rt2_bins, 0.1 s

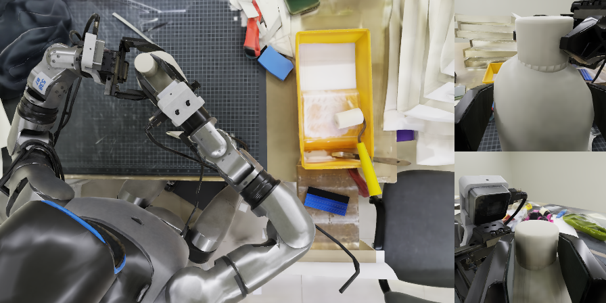R 274 111 219, 31 94 11, 95 -31 -1, 30. L 276 112 177, 38 -93 2, -93 -38 2, 74. Camera 230 -93 698, -2 5 -100, 50 -86 -5

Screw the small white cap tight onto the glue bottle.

0 128 128 128 128 128 110 255 128 128 128 128 128 128 153
